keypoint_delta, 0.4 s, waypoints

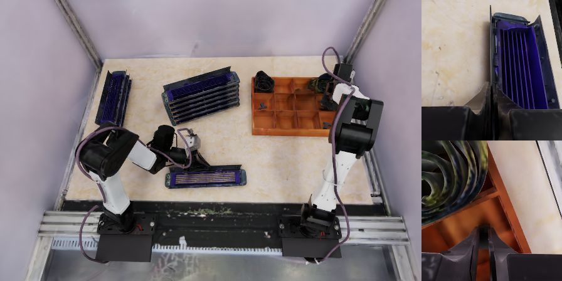R 426 933 654, 27 82 50, 89 -1 -46, 11. L -63 929 396, 96 27 -7, 0 -26 -97, 4. Camera 956, -5 88 48, 100 6 0

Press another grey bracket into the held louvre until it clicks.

R497451490503499500493500505 L498485501499507509497505500
